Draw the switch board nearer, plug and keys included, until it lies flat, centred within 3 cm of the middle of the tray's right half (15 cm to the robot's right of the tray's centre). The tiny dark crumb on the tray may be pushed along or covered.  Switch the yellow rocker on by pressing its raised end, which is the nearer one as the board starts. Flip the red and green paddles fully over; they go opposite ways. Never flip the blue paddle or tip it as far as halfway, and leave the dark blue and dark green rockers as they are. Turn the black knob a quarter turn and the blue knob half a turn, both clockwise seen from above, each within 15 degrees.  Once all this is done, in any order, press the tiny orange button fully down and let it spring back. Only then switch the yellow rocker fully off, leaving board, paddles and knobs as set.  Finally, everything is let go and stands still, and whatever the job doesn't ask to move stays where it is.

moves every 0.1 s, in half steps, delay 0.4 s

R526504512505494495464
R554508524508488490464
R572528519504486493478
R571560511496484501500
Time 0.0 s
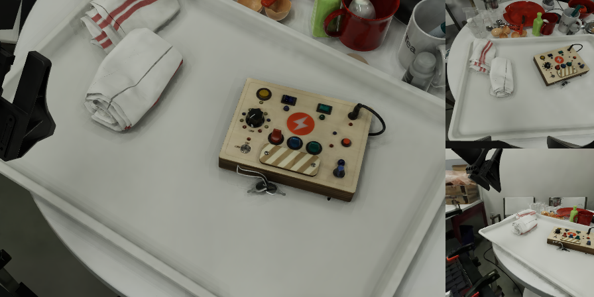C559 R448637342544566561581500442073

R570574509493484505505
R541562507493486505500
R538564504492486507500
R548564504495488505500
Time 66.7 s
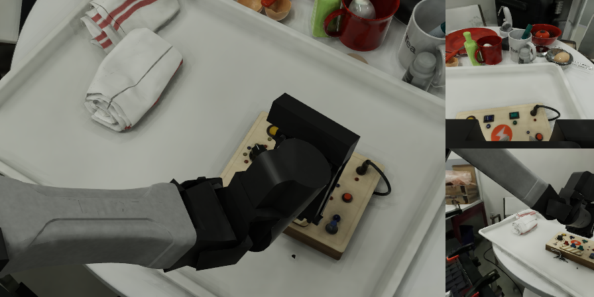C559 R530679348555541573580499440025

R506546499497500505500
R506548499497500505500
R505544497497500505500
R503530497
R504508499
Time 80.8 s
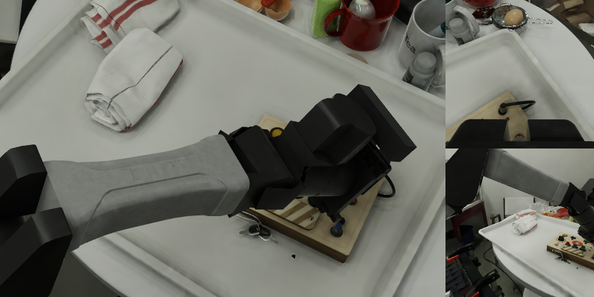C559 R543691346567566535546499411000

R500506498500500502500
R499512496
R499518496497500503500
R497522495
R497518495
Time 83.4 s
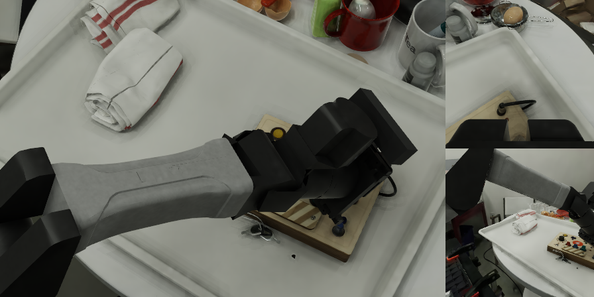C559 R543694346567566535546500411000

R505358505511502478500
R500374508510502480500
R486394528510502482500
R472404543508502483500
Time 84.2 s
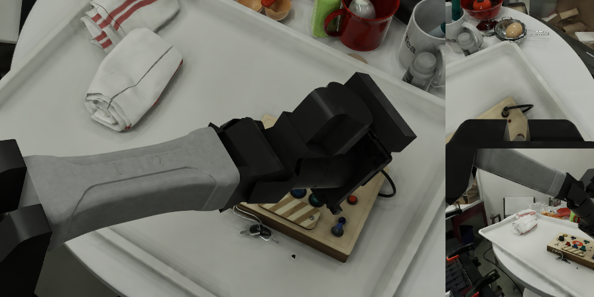C559 R541685347569563535546500411000

R464418556507504487500
R471418549509504486500
R466428554509502488500
R464436554506502489500
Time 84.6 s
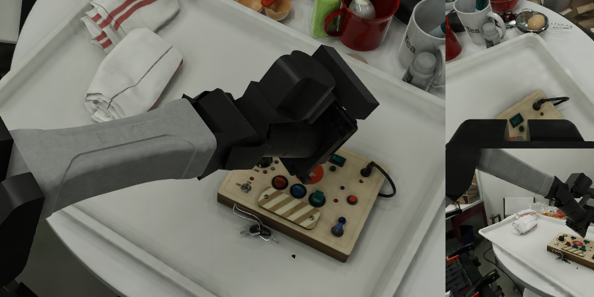C559 R533688358567565537549499413000

R469438551506502491500
R477448540506502493500
R488456528506502493500
R500460520506504491500
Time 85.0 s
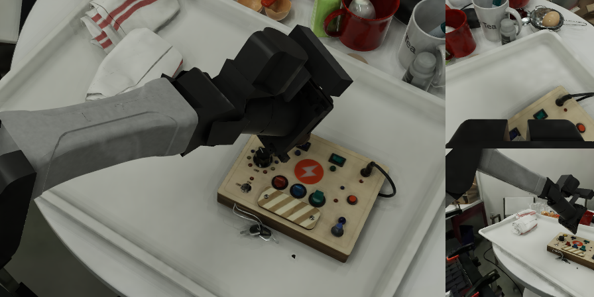C559 R526688367566565537550499413000

R503466517506504493500
R501468516506502493500
R500470518506502493500
R500466518506500493500
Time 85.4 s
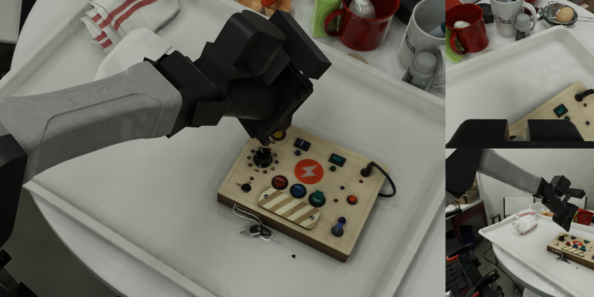C559 R521689371565566537550499413000

R500468518504500493500
R502472519504500493500
R502470519504500493500
R504462517506502491500
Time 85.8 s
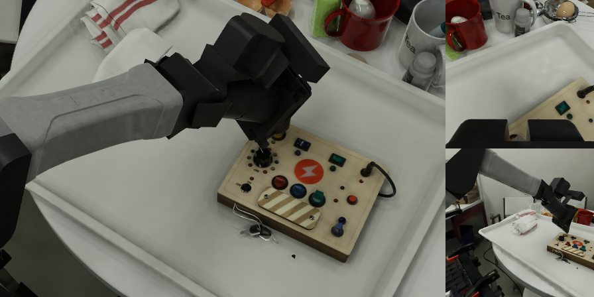C559 R521691371565567536550499413000

R506452518506502489500
R506450518506502491500
R506452518506500491500
R506450518508500491500
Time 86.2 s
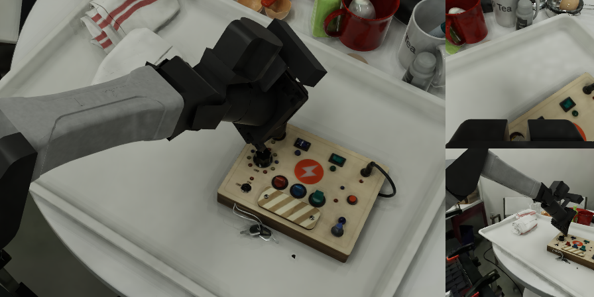C559 R520694372564569535550499413000

R506450518508500490500
R507452516508500491500
R507454514506500491500
R509458508506500493500
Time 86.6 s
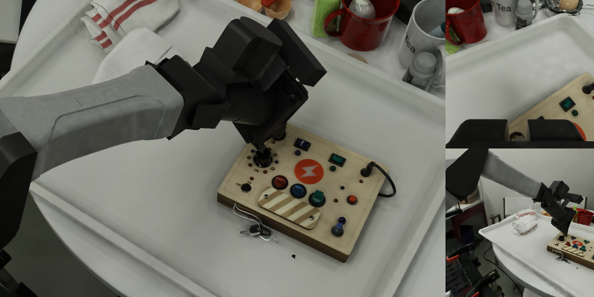C559 R520694372564569535550498413000

R507464504503502495500
R506470501503502495500
R504472501
R502476500
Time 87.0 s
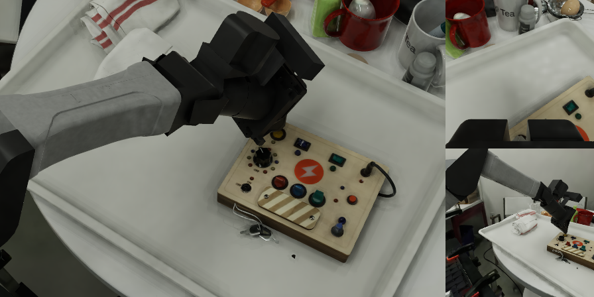C559 R520693374565567536550499413000

R500482500
R500492500
hold
R497512497
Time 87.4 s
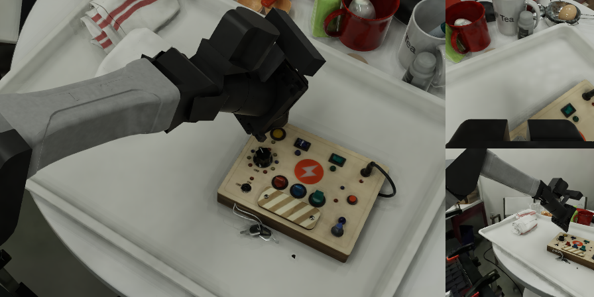C559 R521691374566566536549498413000

R497512497
R497512497
R497512497
R497512497
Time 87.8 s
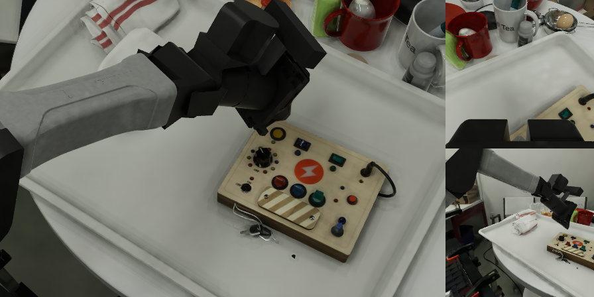C559 R521687374567564537549499413000

R497512497
R497512497
R497510497
R496508499
R498506500
R498506500
R500506500
R500504500
hold
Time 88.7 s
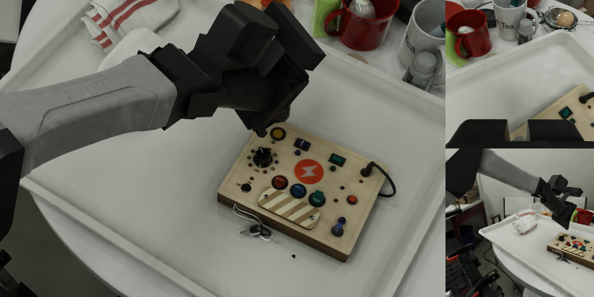C559 R521688374567565537549499413000

hold
R498510500
R498516498499500504500
R497524495
R495530495497500505500
R495534493496500507500
R495538493496502507500
R493544492496502507500
R494546490494500509500
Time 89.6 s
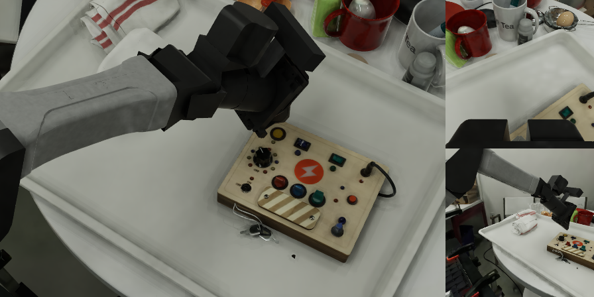C559 R521689374567564537549499413000

R494550490494500509500
R494552490494500509500
R494552490494500509500
R494552490494500509500
R494552490494500509500
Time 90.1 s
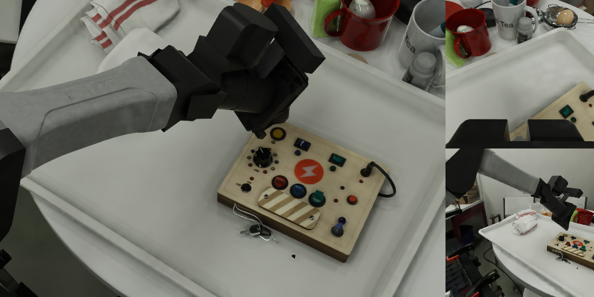C559 R520689374567565537548500412000

R494552490494500509500
R493546492494500507500
R497530493497500505500
R499510496
R499508496
R498508498
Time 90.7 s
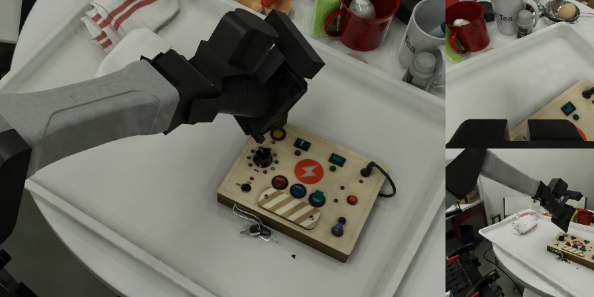C559 R520694373565567535548499412000

R498508498
R498508498
R498508500
R498508500
R498508500
R498508498
R498508500
R498508500
R498506500
R498506498
R498506498
R498504500
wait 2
R499518496498502502500
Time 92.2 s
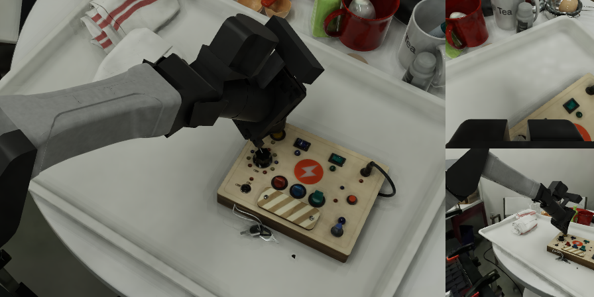C559 R520694373565567535548500412000

R497530495497502505500
R493544492494502507500
R491558492494504509500
R491556494494502507500
R491556492494502507500
R493532494495500503500
R495508497498498500500
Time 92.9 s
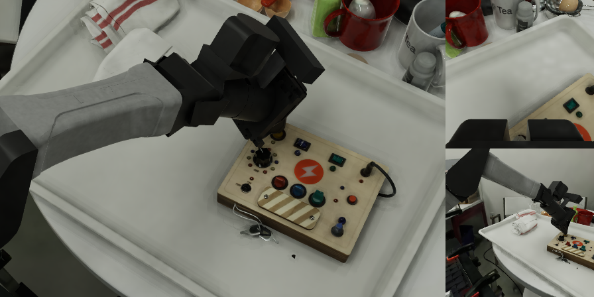C559 R520694374565568535548499412000

R500470500501496494500
R505434503503494488500
R509410506505494485500
R512386509508494481500
R512388509510494482500
R514388509510496482500
R514388511512496482500
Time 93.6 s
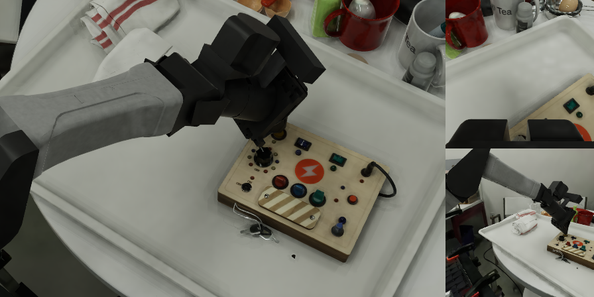C559 R520695374565568535548499412000

R514388511512496482500
R514388511512496482500
R514388511512496482500
R516392514512498482500
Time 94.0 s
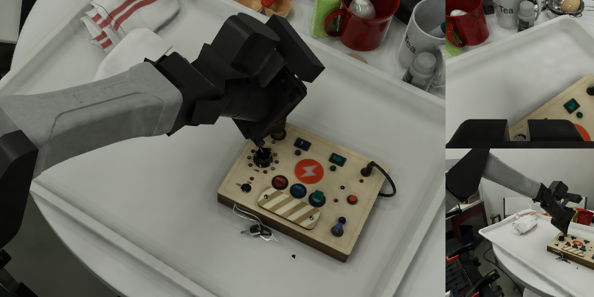C559 R520694373564568535549498413000

R514402511512498484500
R510426508509500488500
R507454506506500491500
R505482503
hold
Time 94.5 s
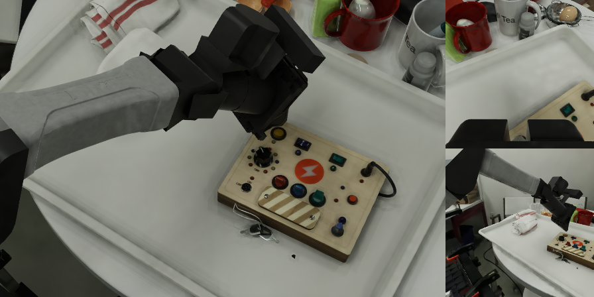C559 R520687374567565537550498414000

R500508500
R500508500
R500506500
R500508500
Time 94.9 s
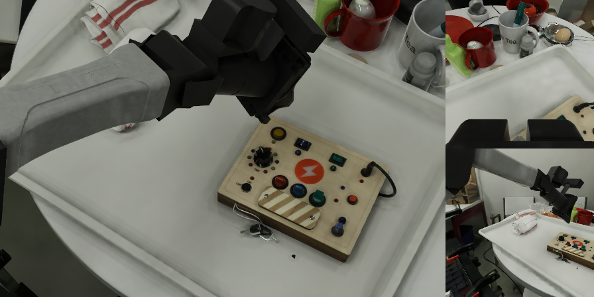C559 R522680375569561539551499414000

R500508500
R500508500
R500508500
R500508500
R500506500
R500506500
R500506500
R500506500
R500506500
R500488500502500498540
R500470500503498495540
R484452488503498495540
R469438475503500497540
R459430465502500498527
R462424467503500497514
R465434472
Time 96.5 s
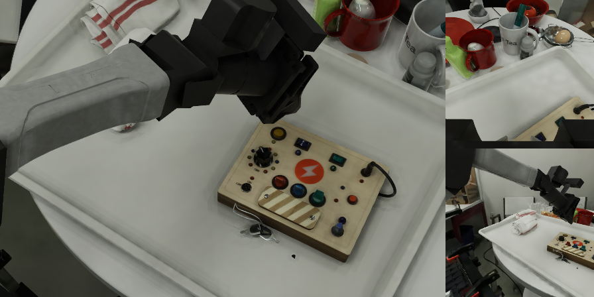C559 R522679375569560540551499414039

R469452475
R476470480502502500500
R479476483
R481474486
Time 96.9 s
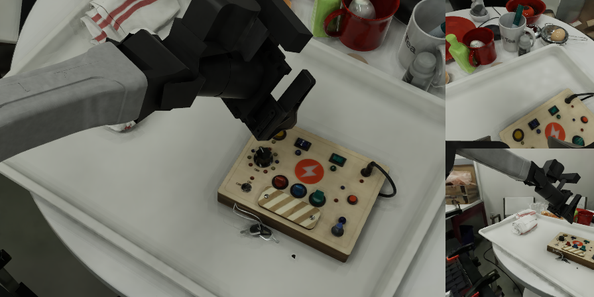C559 R516674370569561540551499414074

R479470485502500500500
R481464486
R479462485
R479464483
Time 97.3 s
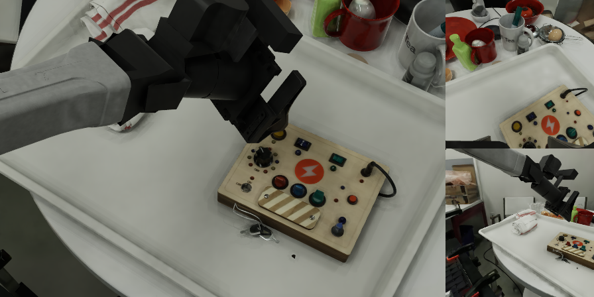C559 R513672367568562539551498414074

R482470488
R486476491
R490480492
R489482494
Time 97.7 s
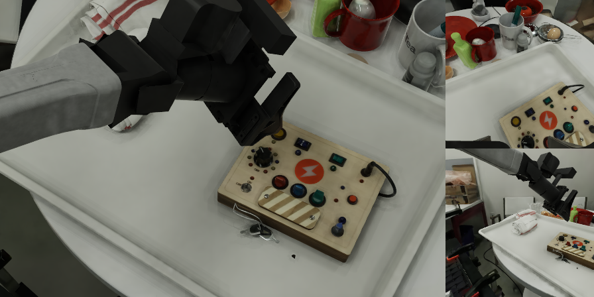C559 R511670366569561539551498414074

R491478494
R491478494
R493480496
R495486497
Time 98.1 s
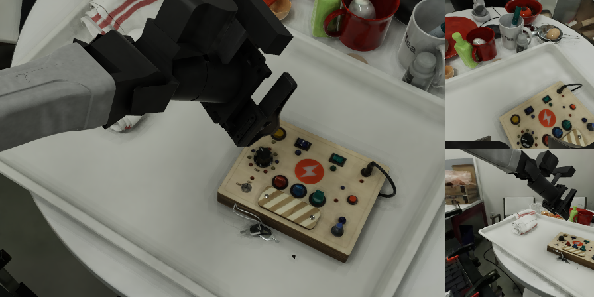C559 R511669365569561539551498414074

R496496499
R496506499
R498508500
R498506502
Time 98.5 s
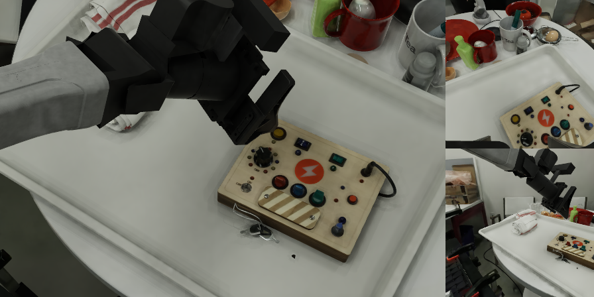C559 R510666365569560540551499414074

R500504502
R500504502
R500504502
R500504502
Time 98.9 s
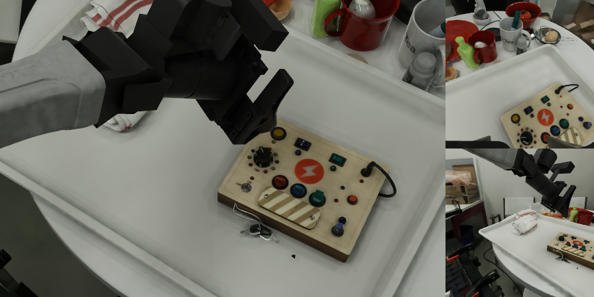C559 R510666364569560540550499414074

hold
hold
R500504502
hold
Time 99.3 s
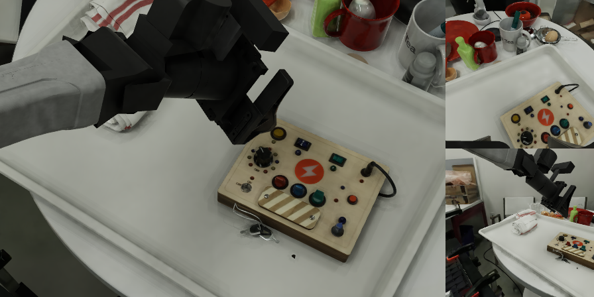C559 R510666364569560540550499414074

hold
hold
hold
hold
